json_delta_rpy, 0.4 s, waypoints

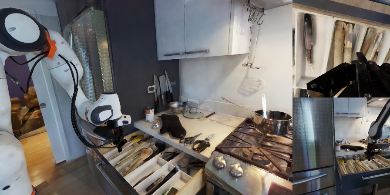R 451 30 28, 8 4 -100, 2 100 4, 0. Camera 1 -564 506, 75 61 -25, 62 -78 -8

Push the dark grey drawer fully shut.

{"arm": {"position": {"x": -135.7, "y": -11.9, "z": -26.2}, "rotation": {"roll": -2.4, "pitch": 3.9, "yaw": -10.1}}}
